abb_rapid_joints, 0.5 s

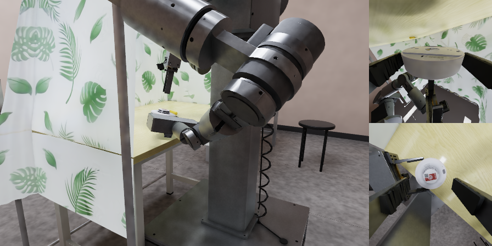R joints 148 -114 -140 -76 29 121 42, 189 84 181, 13 18 -98, 67 -75 -5, 68. L joints -29 -103 125 -108 18 -25 -141, 178 114 78, 78 -63 -1, 62 76 21, 93. Camera -369 835 278, 52 -82 -24, -84 -54 0
T_ROB_R: MoveAbsJ [147.9,-114.5,-140.0,-75.8,29.5,121.5,42.2], vmax, fine, tool0;
T_ROB_R: g_MoveTo 67.9;
T_ROB_L: MoveAbsJ [-29.3,-103.1,125.1,-107.6,17.6,-25.5,-140.5], vmax, fine, tool0;
T_ROB_L: g_MoveTo 93.4;

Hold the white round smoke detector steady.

T_ROB_R: MoveAbsJ [147.9,-114.5,-140.0,-75.8,29.5,121.5,42.3], vmax, fine, tool0;
T_ROB_R: g_MoveTo 67.5;
T_ROB_L: MoveAbsJ [-29.3,-103.1,125.2,-107.7,17.7,-25.4,-137.0], vmax, fine, tool0;
T_ROB_L: g_MoveTo 79.3;
